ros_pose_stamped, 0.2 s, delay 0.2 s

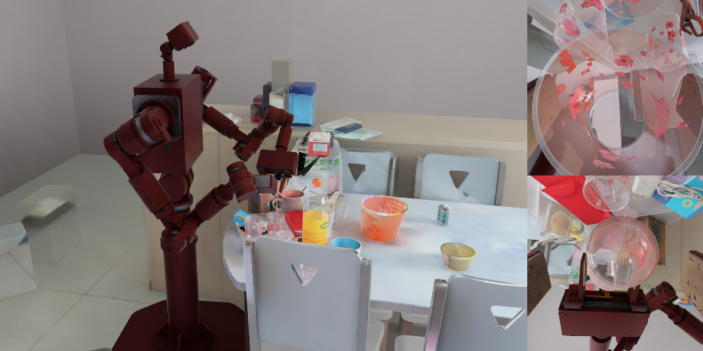R 346 -158 219, 18 80 -57, -98 14 -11, 74. L 368 -53 196, -17 -68 -71, 96 -29 5, 67. Camera 530 -1837 897, -10 93 -34, 99 11 0
right_pose: {position: {x: 0.3459, y: -0.1581, z: 0.2195}, orientation: {x: -0.599, y: 0.653, z: 0.265, w: 0.380}}
right_gripper: {position: 0.0740}
left_pose: {position: {x: 0.3680, y: -0.0529, z: 0.1959}, orientation: {x: 0.747, y: 0.546, z: -0.290, w: 0.243}}
left_gripper: {position: 0.0672}

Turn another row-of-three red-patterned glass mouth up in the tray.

right_pose: {position: {x: 0.3613, y: -0.2037, z: 0.2108}, orientation: {x: -0.823, y: 0.386, z: 0.104, w: 0.403}}
left_pose: {position: {x: 0.3794, y: -0.0662, z: 0.1958}, orientation: {x: 0.887, y: 0.284, z: -0.153, w: 0.331}}
left_gripper: {position: 0.0268}
